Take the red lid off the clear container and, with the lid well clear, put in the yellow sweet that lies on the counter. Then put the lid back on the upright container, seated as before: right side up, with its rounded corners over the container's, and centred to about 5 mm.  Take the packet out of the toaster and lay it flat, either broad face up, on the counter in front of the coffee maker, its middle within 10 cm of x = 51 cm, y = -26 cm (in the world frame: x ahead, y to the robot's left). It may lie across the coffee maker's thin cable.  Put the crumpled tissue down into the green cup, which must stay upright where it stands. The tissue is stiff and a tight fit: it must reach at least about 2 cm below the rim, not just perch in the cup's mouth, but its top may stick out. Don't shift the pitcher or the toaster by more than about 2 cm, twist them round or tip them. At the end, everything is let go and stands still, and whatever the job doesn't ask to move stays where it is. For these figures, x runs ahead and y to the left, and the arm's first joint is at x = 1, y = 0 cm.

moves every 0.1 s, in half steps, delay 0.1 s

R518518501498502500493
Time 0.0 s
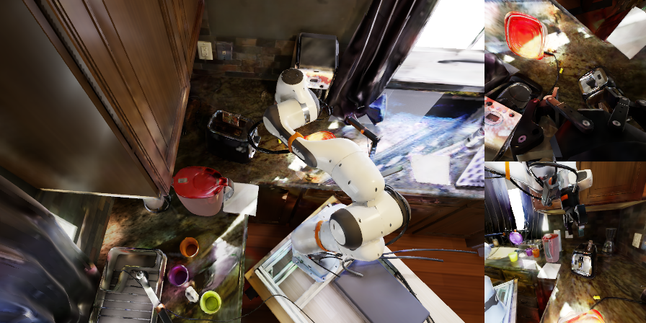C563 R543772435502599514414509451088e590702314

R535536499496504501493
R573574501494508501479
R603604503491512503485
R627628505489512504471
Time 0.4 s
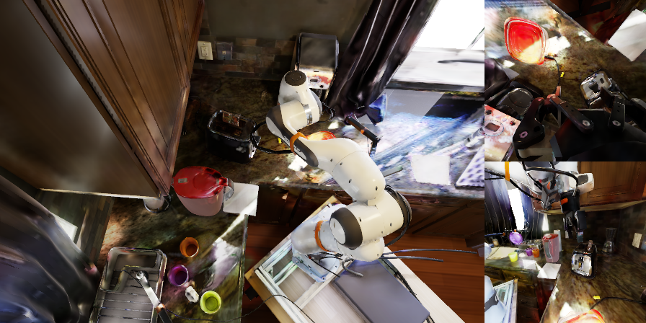C563 R549778434503599511412507453074e590702315

R639638505490512502482
R639642505490514502466
R635642504490514502474
R613634505492510501477
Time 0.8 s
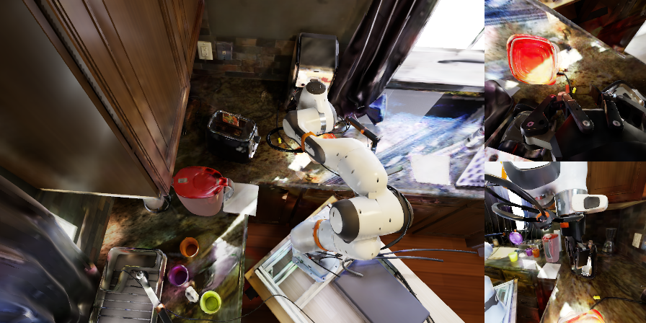C563 R568798434501600503408502461042e591702317

R596624506494508501488
R564598508498502500495
R539576508
R519544507
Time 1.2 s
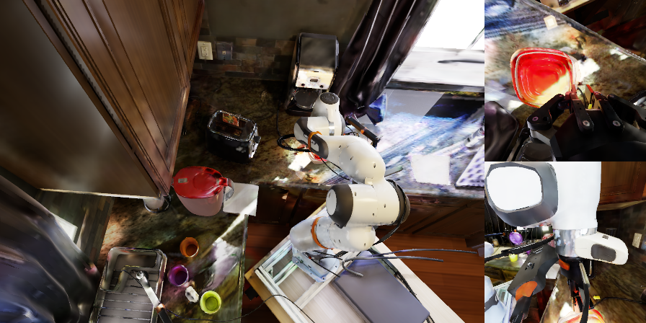C563 R582816434500600499406499466025e589701324

R507520507
R505506507
R503500507
R503498505
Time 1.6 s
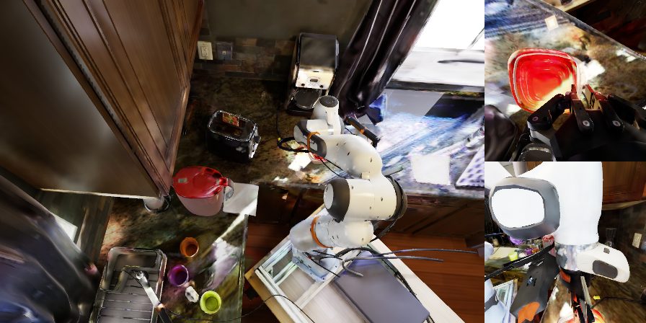C563 R583820434501600498406500466025e588701328

R503498505
R504498503
hold
hold
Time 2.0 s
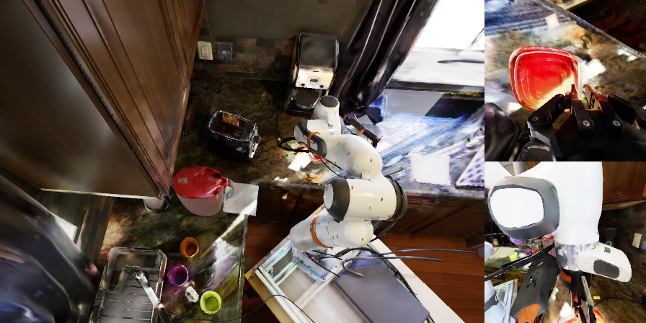C563 R584820435500600499406500465025e588701328

hold
hold
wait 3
R496514499500504500500
R496528499
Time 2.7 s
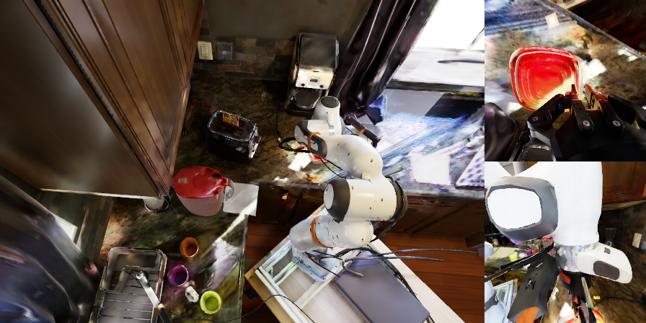C563 R584820435500600500406500465025e588701327

R498536500
R500540500
R501532504
R503522507
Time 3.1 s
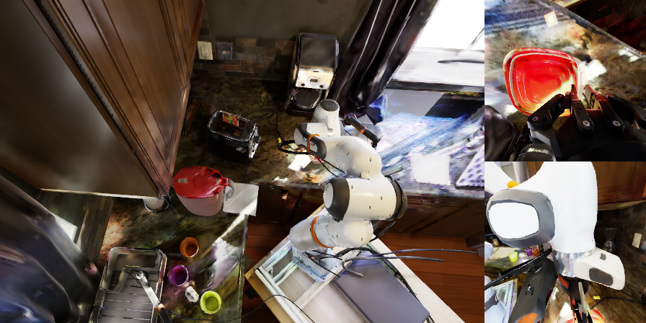C563 R583823434499600501406499465025e588701328

R503514507
R503508507
R501508506
R501506506
R501506506
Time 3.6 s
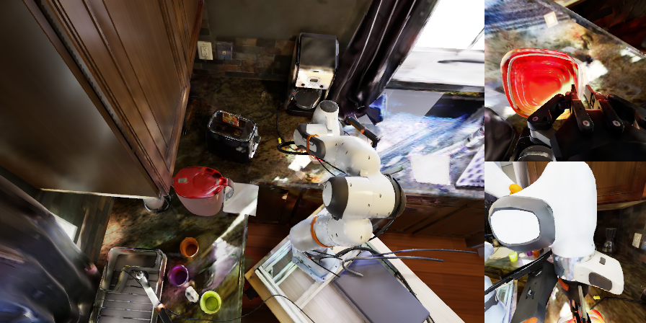C563 R583825434499600500406500466025e587701329

R501504506
R501502506
R499500506
R499498504
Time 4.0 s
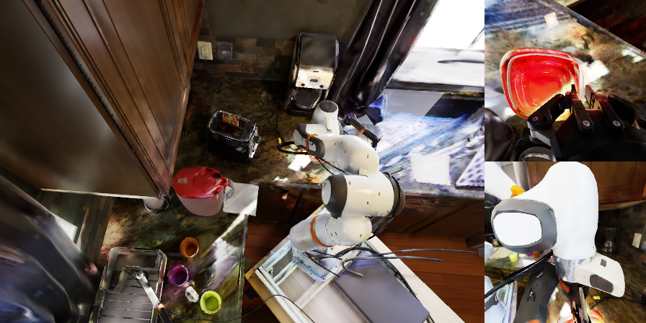C563 R584826434500600500406500466025e587701330

hold
hold
hold
hold
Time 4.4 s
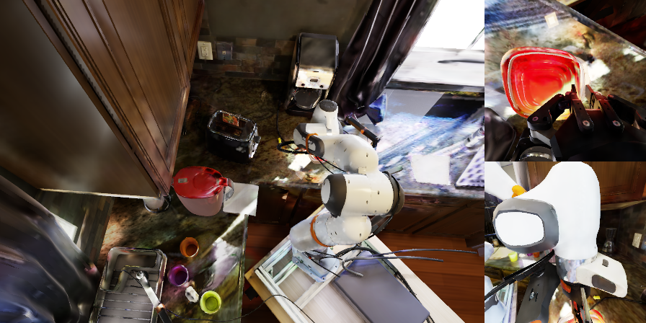C563 R584826435500600500406500466025e587701331

hold
hold
hold
hold
R500500498498500500475
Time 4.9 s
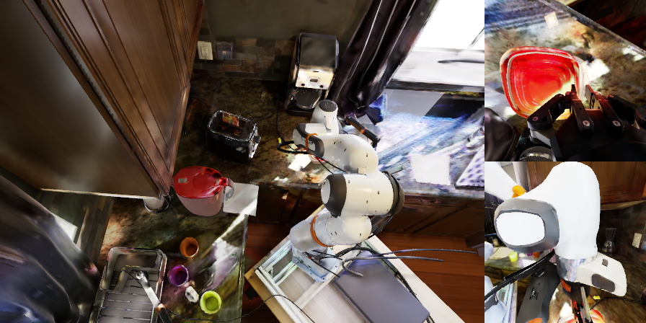C563 R583826435500600500406500466025e587701331

R500500498498500500475
R500500498498500500478
R500500498500500500489
R500500498500500500491
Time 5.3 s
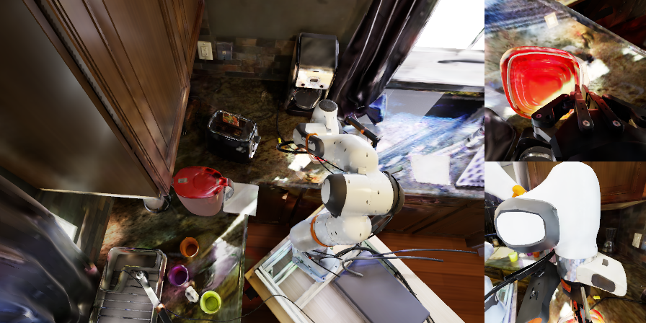C563 R583826435500600500406500466009e587701331

R500500498500500500491
R500500498500500500491
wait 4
R500478498
R500454498
R471420490
R440390481
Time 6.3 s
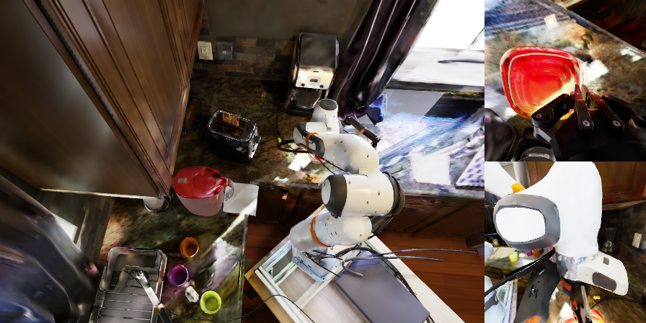C563 R583824434500600498406500467009e587701329

R393406462
R358434446
R340468436
R333492428
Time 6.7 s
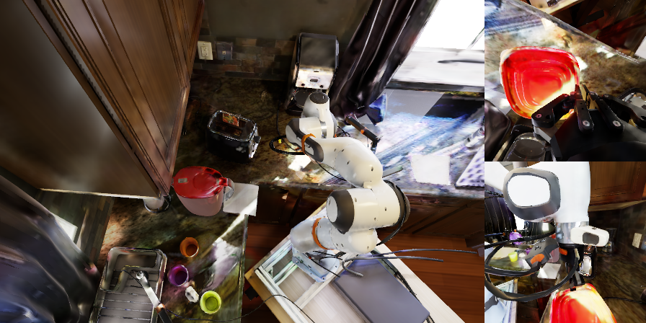C563 R568811430500600499406499467009e589701321

R335516427
R341530430
R384580448
R424626468
